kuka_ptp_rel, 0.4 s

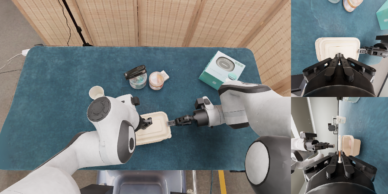R joints -4 30 -8 -130 65 87 -118, 400 -103 118, -24 96 -17, 4 -17 -99, 6. L joints -10 -10 -22 -157 -46 155 -50, 369 21 147, 8 -33 -94, 24 -91 34, 1. Camera 228 7 853, 37 2 -93, 9 -100 1

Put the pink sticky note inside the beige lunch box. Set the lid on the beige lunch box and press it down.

R: PTP_REL {A1 0.94, A2 -0.09, A3 1.24, A4 -1.13, A5 1.64, A6 1.57, A7 -0.42}
R: GRIP(0.0)
L: PTP_REL {A1 0.00, A2 0.00, A3 0.00, A4 0.00, A5 -0.06, A6 0.01, A7 0.04}
L: GRIP(0.0)
